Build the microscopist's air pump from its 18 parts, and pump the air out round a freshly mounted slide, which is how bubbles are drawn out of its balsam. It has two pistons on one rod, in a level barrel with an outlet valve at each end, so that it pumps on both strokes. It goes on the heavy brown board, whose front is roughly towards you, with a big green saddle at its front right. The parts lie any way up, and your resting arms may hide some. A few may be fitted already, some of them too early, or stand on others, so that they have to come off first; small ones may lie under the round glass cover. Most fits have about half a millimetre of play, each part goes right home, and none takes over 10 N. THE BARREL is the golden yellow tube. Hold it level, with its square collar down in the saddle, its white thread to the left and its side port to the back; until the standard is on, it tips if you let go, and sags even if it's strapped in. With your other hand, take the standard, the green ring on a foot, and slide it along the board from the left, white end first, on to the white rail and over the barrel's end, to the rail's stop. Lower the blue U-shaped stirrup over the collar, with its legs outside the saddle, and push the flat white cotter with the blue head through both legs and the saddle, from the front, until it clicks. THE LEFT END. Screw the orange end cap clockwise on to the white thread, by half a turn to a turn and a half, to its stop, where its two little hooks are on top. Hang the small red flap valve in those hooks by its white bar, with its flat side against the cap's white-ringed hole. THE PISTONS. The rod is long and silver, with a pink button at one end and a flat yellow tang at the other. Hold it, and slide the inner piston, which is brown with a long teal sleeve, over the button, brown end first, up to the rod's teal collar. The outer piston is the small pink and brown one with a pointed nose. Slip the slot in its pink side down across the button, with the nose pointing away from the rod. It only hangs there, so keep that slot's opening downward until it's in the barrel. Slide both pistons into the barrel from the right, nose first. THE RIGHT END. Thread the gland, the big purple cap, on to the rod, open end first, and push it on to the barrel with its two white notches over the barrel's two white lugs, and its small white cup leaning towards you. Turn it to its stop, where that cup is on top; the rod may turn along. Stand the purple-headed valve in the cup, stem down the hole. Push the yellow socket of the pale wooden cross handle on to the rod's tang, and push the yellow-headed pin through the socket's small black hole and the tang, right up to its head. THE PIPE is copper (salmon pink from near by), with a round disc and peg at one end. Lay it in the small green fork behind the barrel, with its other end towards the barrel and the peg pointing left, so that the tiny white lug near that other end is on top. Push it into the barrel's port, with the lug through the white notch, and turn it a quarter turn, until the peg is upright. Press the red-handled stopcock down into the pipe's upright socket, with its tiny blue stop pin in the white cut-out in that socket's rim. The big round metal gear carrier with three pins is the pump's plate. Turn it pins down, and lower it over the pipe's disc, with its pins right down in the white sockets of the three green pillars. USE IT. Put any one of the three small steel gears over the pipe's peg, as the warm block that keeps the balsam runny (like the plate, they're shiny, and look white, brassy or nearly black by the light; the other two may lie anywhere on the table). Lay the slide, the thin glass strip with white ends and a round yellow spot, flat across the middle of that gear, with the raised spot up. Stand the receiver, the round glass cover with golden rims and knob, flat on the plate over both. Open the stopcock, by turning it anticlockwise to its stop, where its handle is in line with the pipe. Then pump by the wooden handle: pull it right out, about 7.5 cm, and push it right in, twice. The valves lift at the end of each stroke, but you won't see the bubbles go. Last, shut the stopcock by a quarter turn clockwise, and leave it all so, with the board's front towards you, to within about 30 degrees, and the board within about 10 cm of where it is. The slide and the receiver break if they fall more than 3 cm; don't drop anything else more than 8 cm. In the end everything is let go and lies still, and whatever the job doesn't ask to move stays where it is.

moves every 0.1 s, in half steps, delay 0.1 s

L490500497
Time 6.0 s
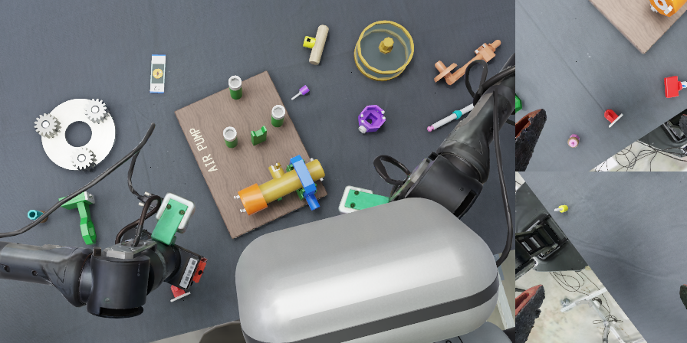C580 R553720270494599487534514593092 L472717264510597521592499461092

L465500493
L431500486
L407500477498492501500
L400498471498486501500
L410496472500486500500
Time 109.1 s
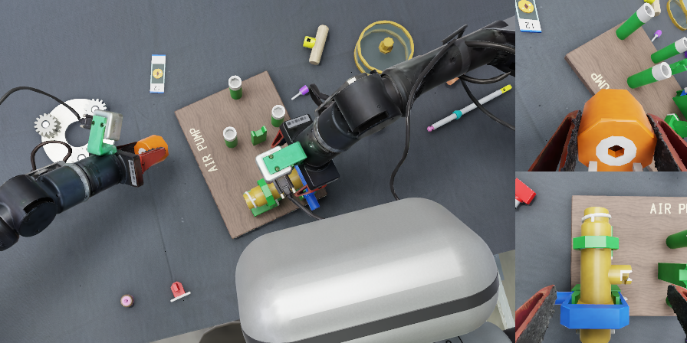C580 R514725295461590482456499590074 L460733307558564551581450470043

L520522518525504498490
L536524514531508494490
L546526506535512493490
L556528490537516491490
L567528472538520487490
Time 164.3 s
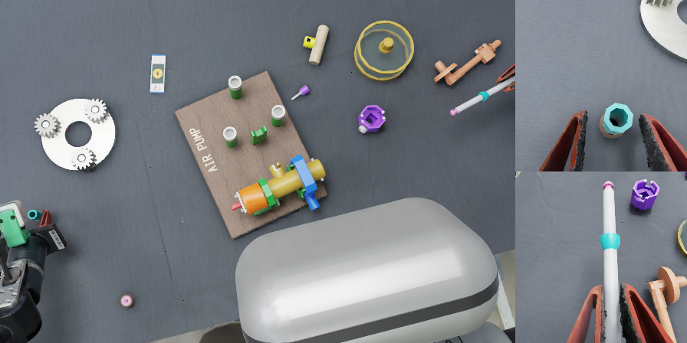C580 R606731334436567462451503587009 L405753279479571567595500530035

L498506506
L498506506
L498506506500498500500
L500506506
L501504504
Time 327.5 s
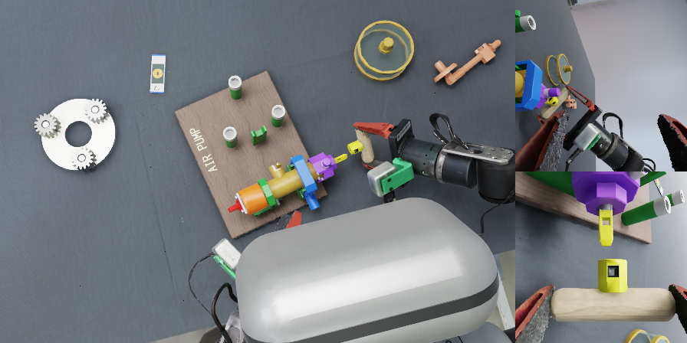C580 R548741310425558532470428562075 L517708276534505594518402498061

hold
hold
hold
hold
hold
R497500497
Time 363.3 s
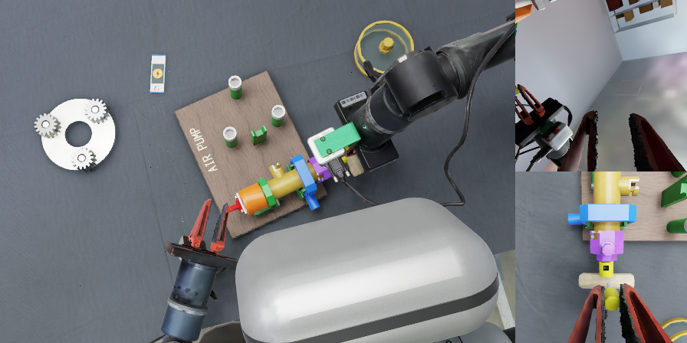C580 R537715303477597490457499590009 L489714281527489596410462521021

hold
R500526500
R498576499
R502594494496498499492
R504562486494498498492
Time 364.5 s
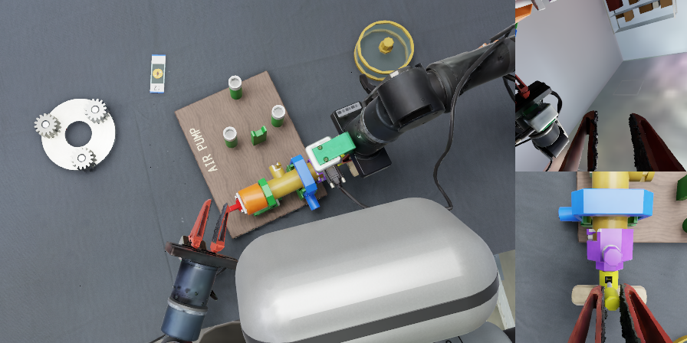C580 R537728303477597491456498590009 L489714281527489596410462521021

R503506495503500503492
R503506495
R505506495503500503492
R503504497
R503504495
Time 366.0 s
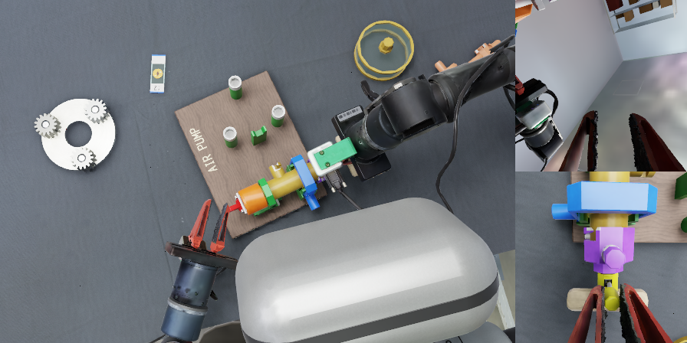C580 R537731302475597494456494590009 L489714281527489596410462521021

R498506499
R498506499
R498506499
R498508499
R498508499
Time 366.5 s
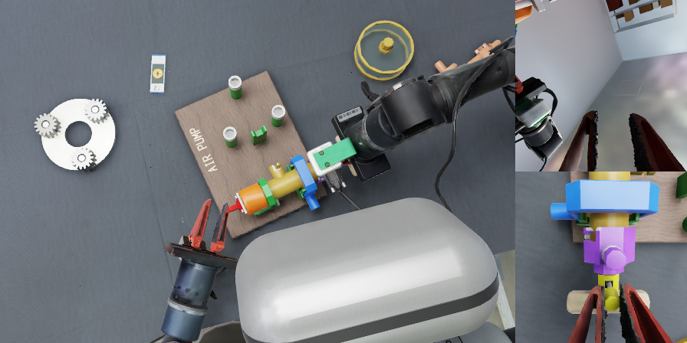C580 R537732302475597494457494590009 L489714281527489596410462521021

R498508499
R498508499
R498508499
R498508499
R498506499
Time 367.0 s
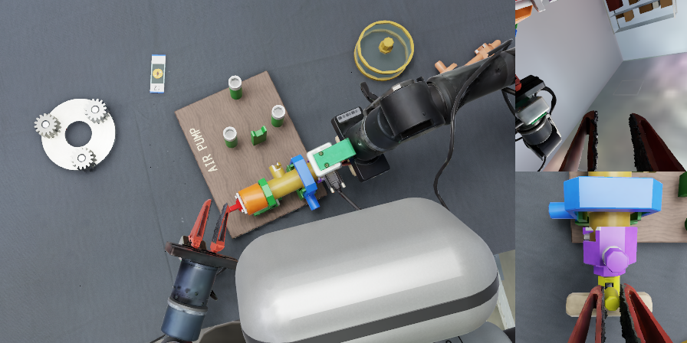C580 R537733302475597494457494590009 L489714281527489596410462521021

R498506499
R498508499
R500508500
R500508500
R500508500
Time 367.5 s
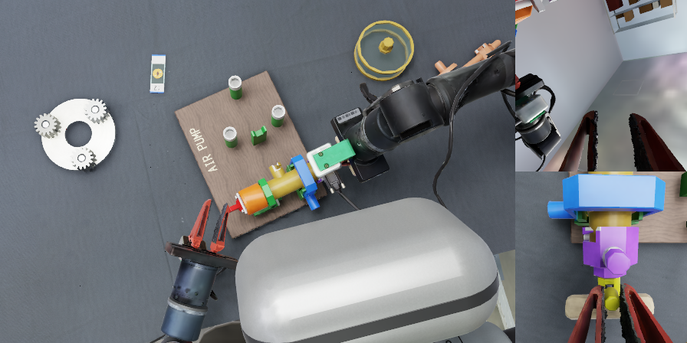C580 R537734303475597494456494590009 L489714281527489596410462521021

R502508501
R502508501
R502508501
R500508500501498498492
R500508500
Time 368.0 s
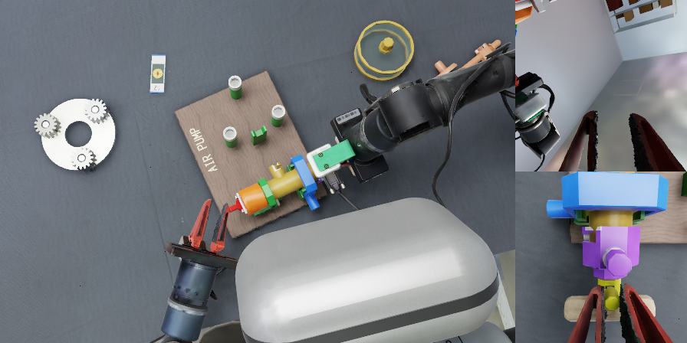C580 R537735303475597494456494589009 L489714281527489596410462521021

R502508501
R502510501
R502510501
R504510501
R506510502499502498492
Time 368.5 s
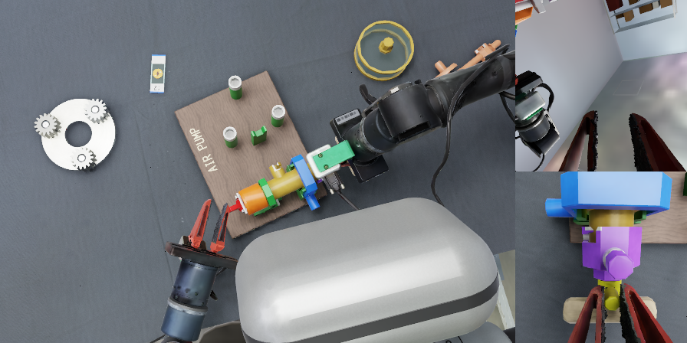C580 R537735303475597495455493589009 L489714281527489596410462521021

R506510502
R506508500
R506508500
R506510500
R506512500499502496492
R508512500
R510514501
R508514500
R508512500
R508512500
R508512500
R508512500
R508512500
R508512500
R508512500
R506510500
R504506499499500498492
R504506499
R504506501
R504506501
R504506501
R504506501
R506506502
R506506502
R504506501
R504506501501502498540
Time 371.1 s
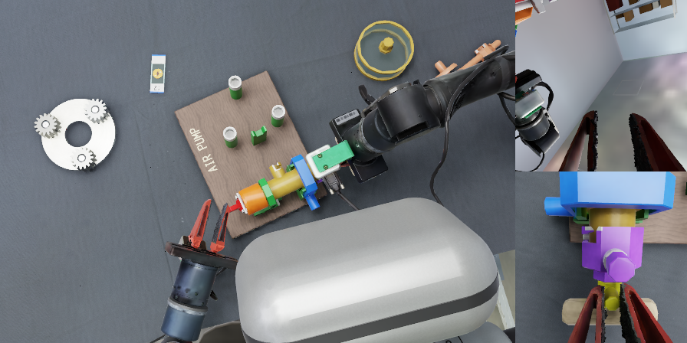C580 R537736303475597494455494589009 L489714281527489596410462521021

R504506501501502498540
R501504496498500499540
R498498499499500502530
R498498501499500502517
R500498500500500500507
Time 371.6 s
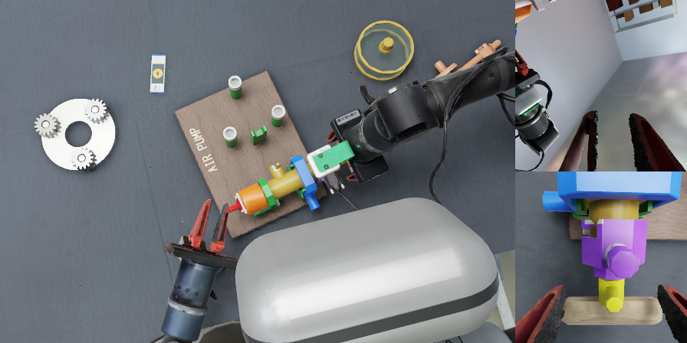C580 R538737303476597494456494589066 L489714281527489596410462521021

hold
hold
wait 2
R504468499
R508436500499500502500
R509412506
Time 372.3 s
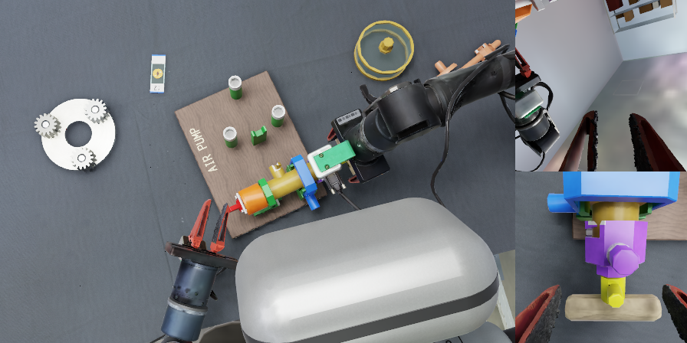C580 R539732302476597493455495589067 L489714281527489596410462521021

R508404510
R502438509
R500474508
hold
hold
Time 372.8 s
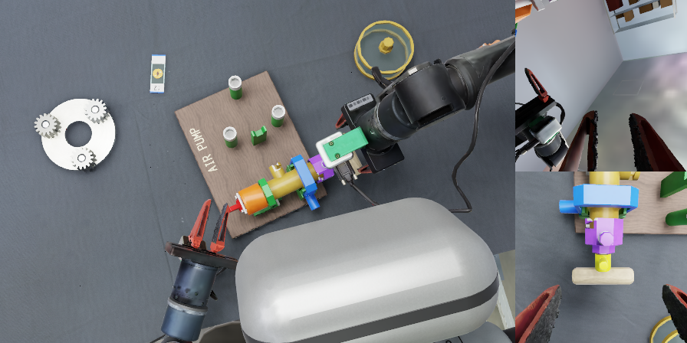C580 R540720304476597495456494589067 L489714281527489596410462521021

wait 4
R501502504
R506510522504498501500
R517518546506498500500
R533530571509500496500
R549538589512498495500
R567546598512498493500
R588552606513498489500
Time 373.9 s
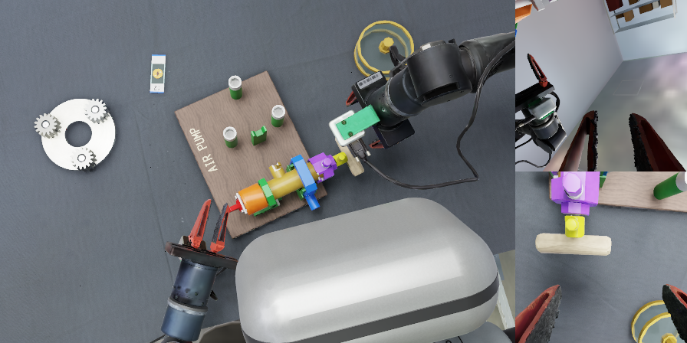C580 R548726320478598502450487586067 L489714281527489596410462521021

R608556607514498485500
R626558604513498483500
R641558593512496478500
R650554581511496476500
R650548565508496477500
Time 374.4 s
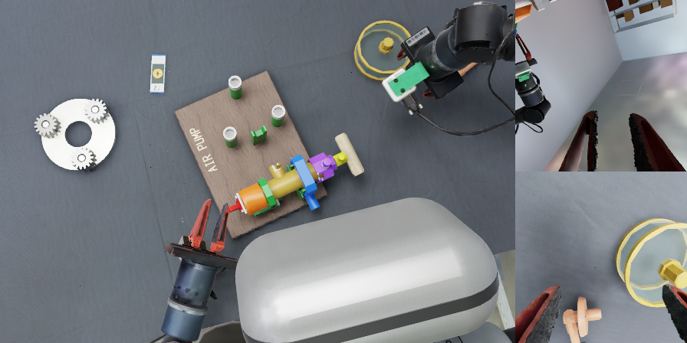C580 R577739345492599512441485579067 L489714281527489596410462521021

R642540550504498478500
R625532537503498480500
R597522526502498484500
R561514512501500490500
R528508505
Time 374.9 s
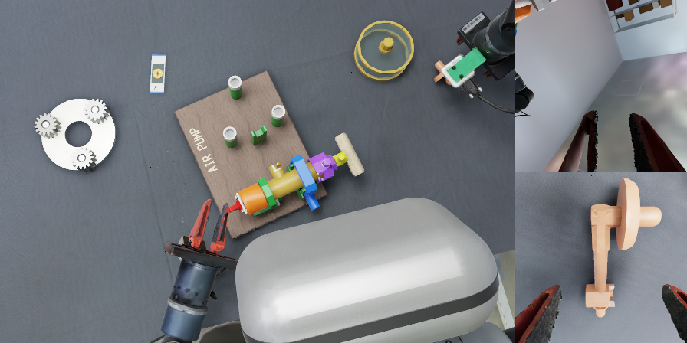C580 R603746353506599515437492577067 L489714281527489596410462521021

R508504502
R503502503
R503502503
R503502503
hold
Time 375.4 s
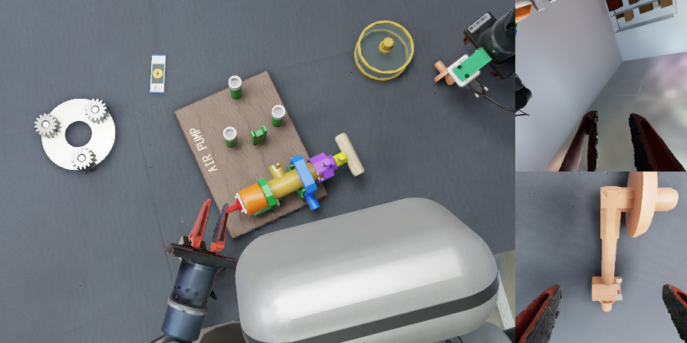C580 R604746353506599515437492578067 L489714281527489596410462521021

hold
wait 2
R501524504
R503570511502500499500
R502586509
R493556494
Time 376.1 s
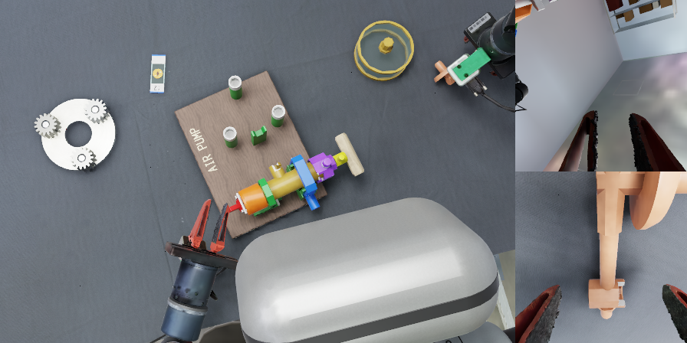C580 R606756356508598517438491578067 L489714281527489596410462521021

R491518494
R494502500
R493500502
R493500502
R494498500
R494500500
R496500501
R496500499
hold
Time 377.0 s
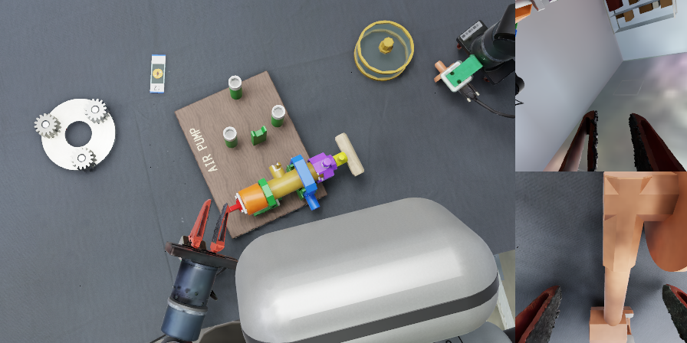C580 R605758355508598516437492578067 L489714281527489596410462521021

hold
R500500500500500500460
R500500500500500500460
R500500500500500500460
R500500500500500500465
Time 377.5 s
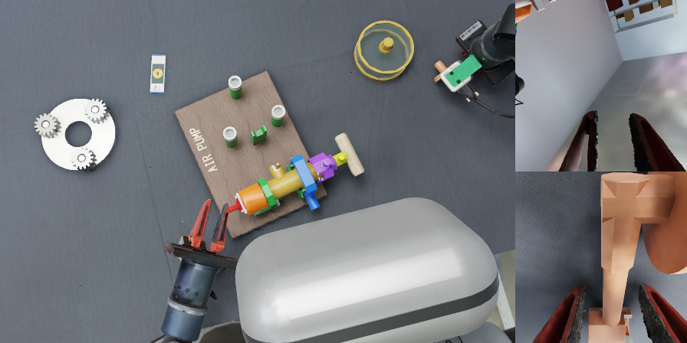C580 R605758355507598516437492578022 L489714281527489596410462521021

R500500500500500500478
R502500501500500500490
R502500501500500500490
R502500501501500498490
R502460499
R502422499500500500490
R503398505
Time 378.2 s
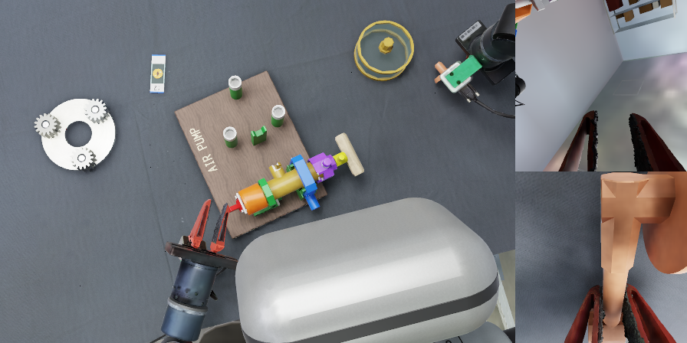C580 R604753354507599515436493577011 L489714281527489596410462521021

R512396509
R509398506
R506398508
R506398508
R506398508
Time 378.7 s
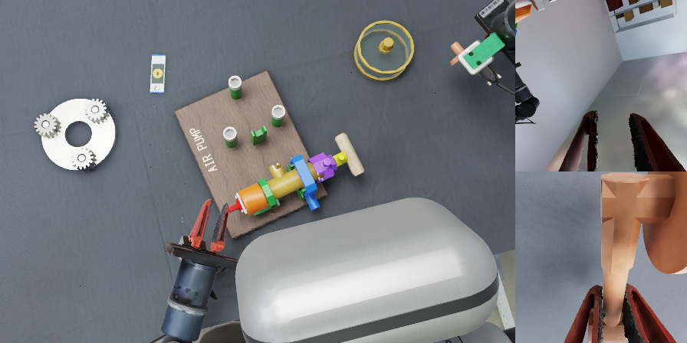C580 R605729355508598516437493577011 L489714281527489596410462521021

R507398506
R505398505
R505434505
R505472505
R504494499
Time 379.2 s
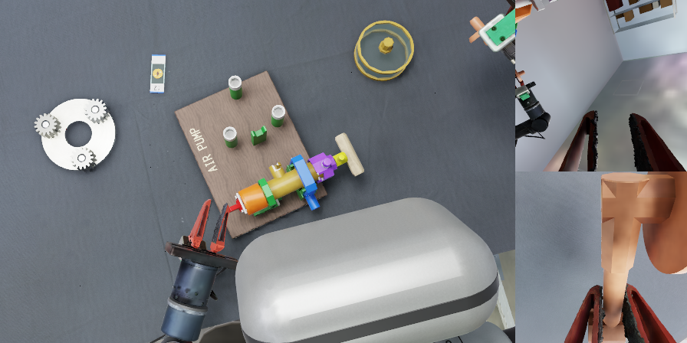C580 R604712356507598518437491577011 L489714281527489596410462521021

R505498497
R505500497
R505500497
R505500497
hold
hold
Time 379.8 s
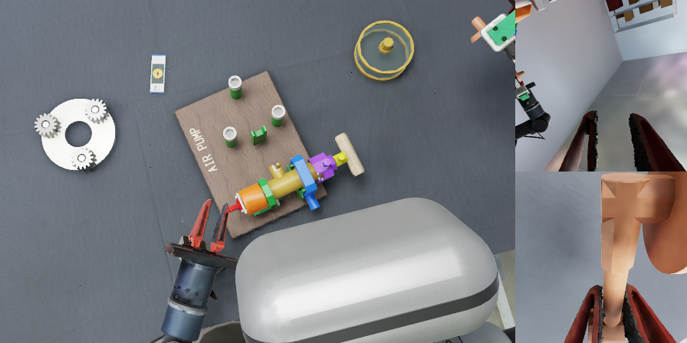C580 R605712356508598517437491577011 L489714281527489596410462521021

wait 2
R471508492497492505490
R391524465489472518490
R292540418478450536490
R216544355464430549490
R313526393475450531490
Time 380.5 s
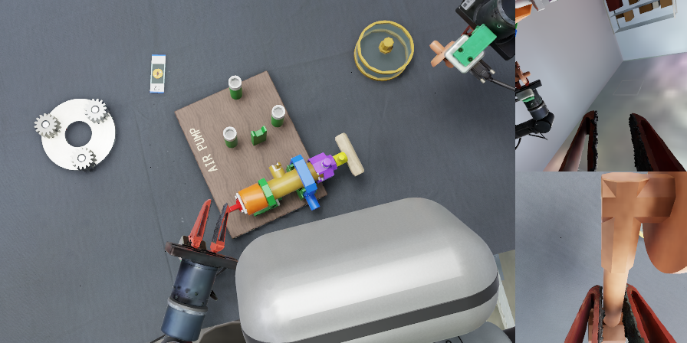C580 R572717340483599502420485559011 L489714281527489596410462521021

R321516355470450534490
R300500294457444545490
R351498335467456531490
R386486337468460527490
R402472338466466528490
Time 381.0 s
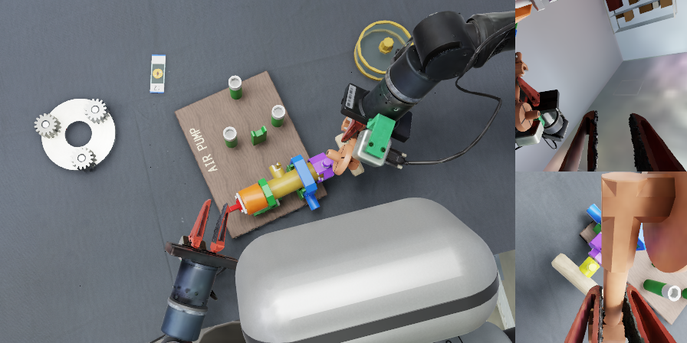C580 R535718304462586466409473532011 L489714281527489596410462521021

R421472353469470523490
R465488431487484509490
R491498485
R496500499
hold
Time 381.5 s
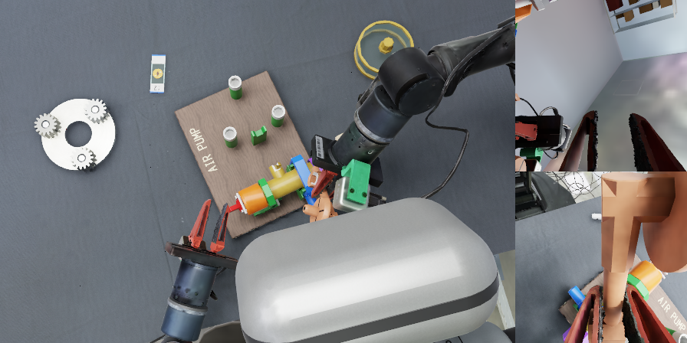C580 R526715284460576449408468523011 L489714281527489596410462521021

hold
L501498502499502502500
L509490506504504507500
L517478513512508518500
L528466520520514526500
L535454526527518532500
L538446529533520540500
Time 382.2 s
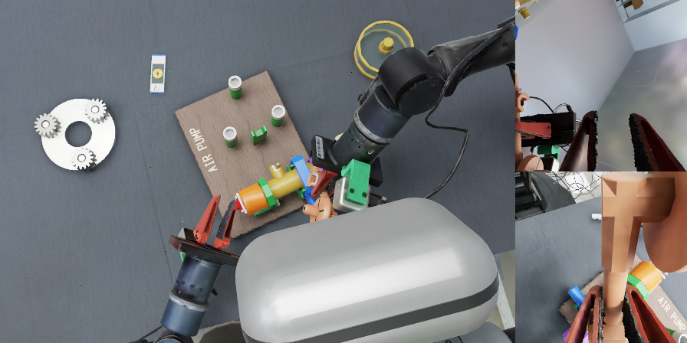C580 R526715284460576449408468523011 L494710283537485592420444523021

L542440528540520546500
L547434525547522550500
L550430522552522553500
L551428518557522557500
L553430510563524558500
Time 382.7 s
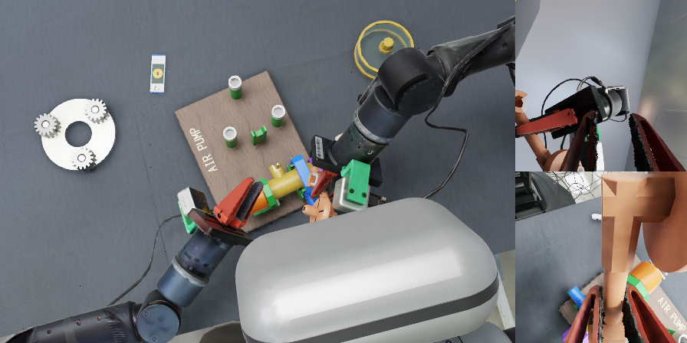C580 R526715284460576449408468523011 L507697287563476573460409505021

L550434505567524559500
L546440500571522560500
L540446496574522557500
L535452493574524555500
L527462493574522555500
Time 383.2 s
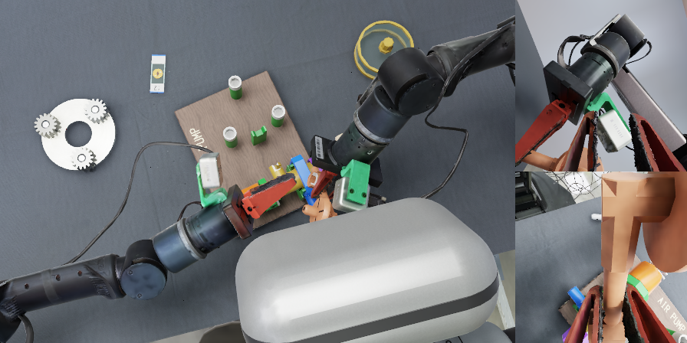C580 R526715284460576449408468523011 L518686285588481543505413451021

L520468493575520553500
L514474493572520548500
L510478494565520544500
L505482495562518539500
L501484496555518533500
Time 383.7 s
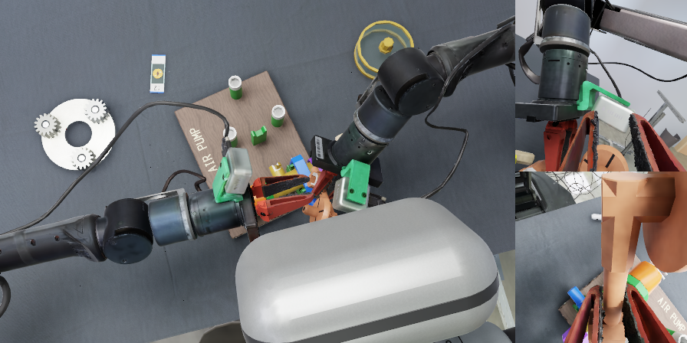C580 R526715284460576449408468523011 L521683282598502521520463409021

L499488496546518529500
L499490498535514524500
L500492500526508517500
L499492502516506510500
L501494498507504504500
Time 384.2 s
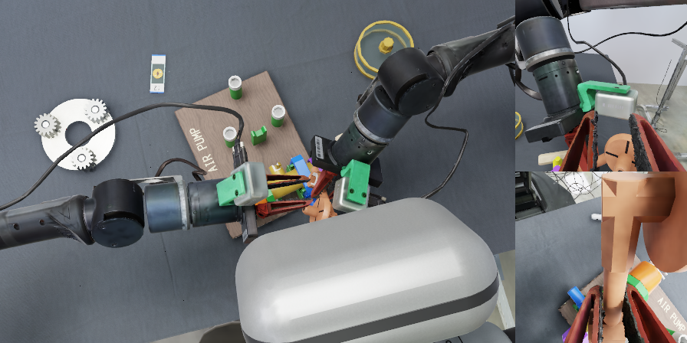C580 R526715284460576449408468523011 L521682281598515513514493401021

L502496501
hold
hold
hold
L500500500501502502500
L498504499509504506500
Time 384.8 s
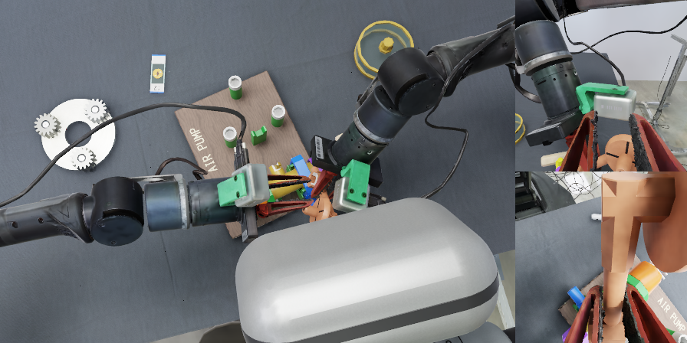C580 R526715284460576449408468523011 L521681281598516512513494401021

L498510501518506511500
L496516501525510515500
L492520500532514519500
L487520501536518522500
L485520500538520522500
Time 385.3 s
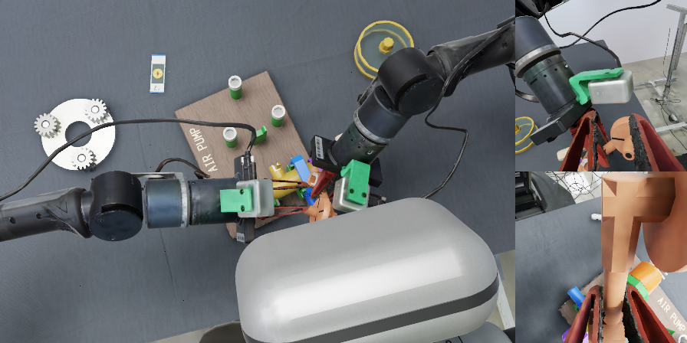C580 R526715284460576449408468523011 L519686280596528507501520402021

L485520502538522522500
L484520498538526522500
L484516498538526520500
L482512499535526517500
L482510497529524516500
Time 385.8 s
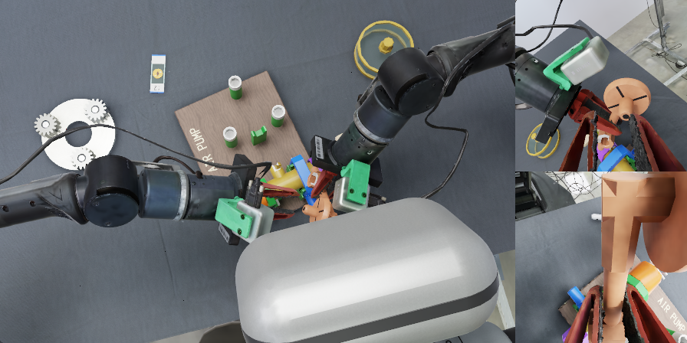C580 R526715284460576449408468523011 L515691278590544497473550418021

L485508500524520512500
L490504499518516509500
L494502500511508505500
L495500503503504503500
hold
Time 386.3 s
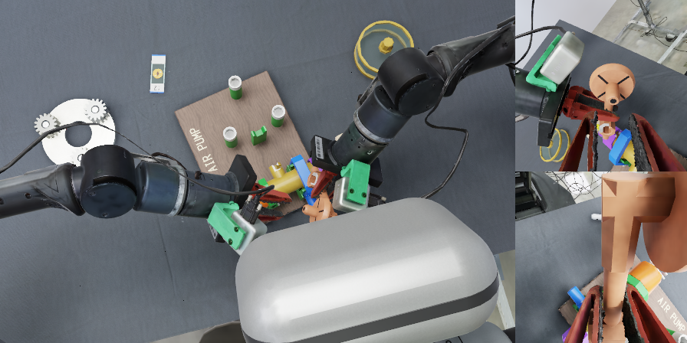C580 R526715284460576449408468523011 L513692278586551493460558428021

hold
hold
hold
L506504500500500500513
L513508497501500498513
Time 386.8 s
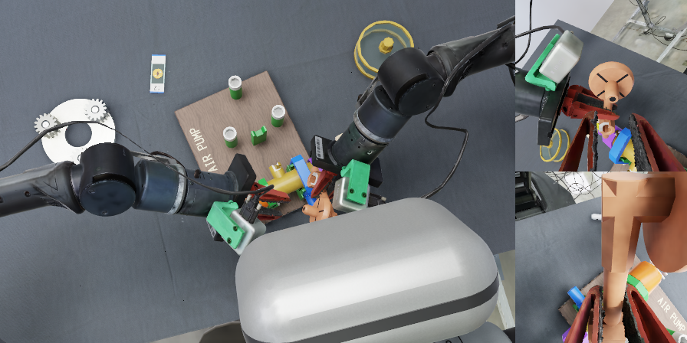C580 R526715284460576449408468523011 L513692278586551493460558429027

L519512492499500498507
L517510492
L517510490
L519508491
L519510491
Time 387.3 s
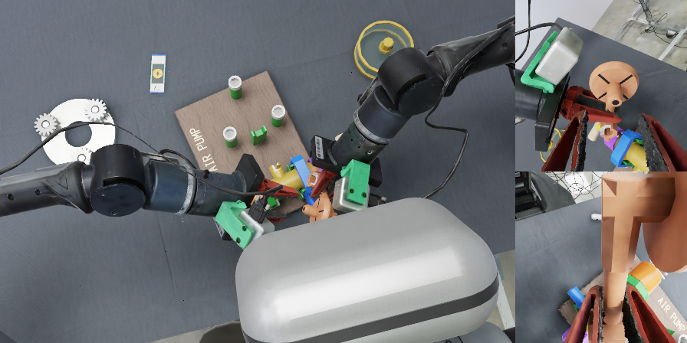C580 R526715284460576449408468523011 L516694278586551494460558429034

L517508490
L515508491
L513506491
L512506493
L512506493
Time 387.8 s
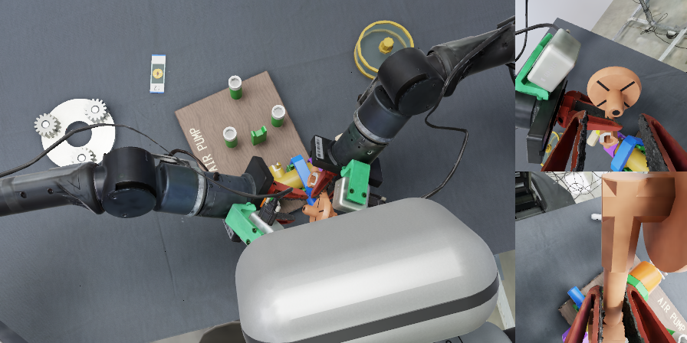C580 R526715284460576449408468523011 L519696278586551494460558429034

L512506493
L510506492
L508504492
L508504492
L510504494
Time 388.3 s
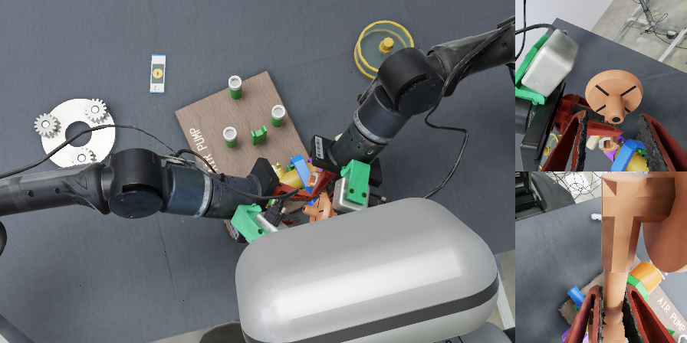C580 R526715284460576449408468523012 L520697278586551494460558429034

L510506492
L510506492
L510506492
L512504493
L512504493
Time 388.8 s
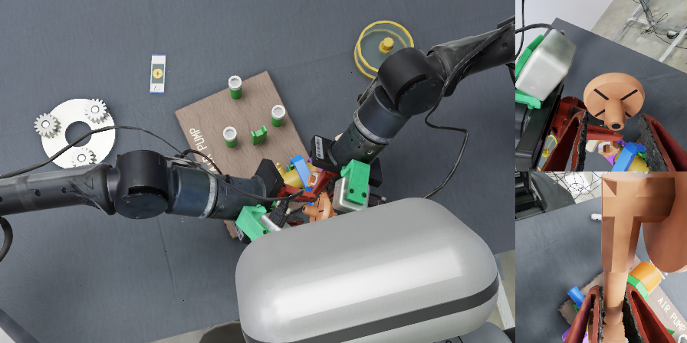C580 R526715284460576449408468523012 L522698278586551494460558429034

L510504492
L506502493
L504502493
L503502495
L503500495
L503500495
L502500494
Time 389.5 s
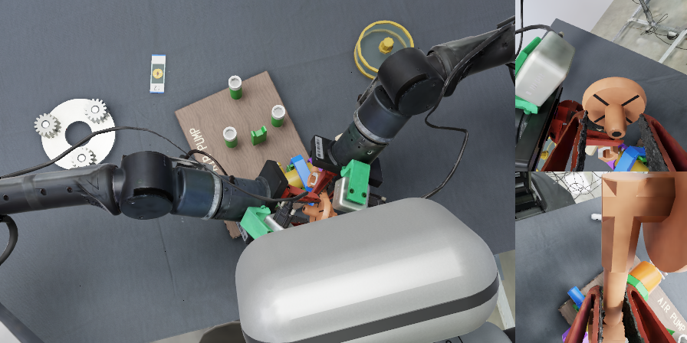C580 R526715284460576449408468523012 L523698277586551494460558429034

hold
hold
hold
hold
L499500502501498498466
L499500502501498498466
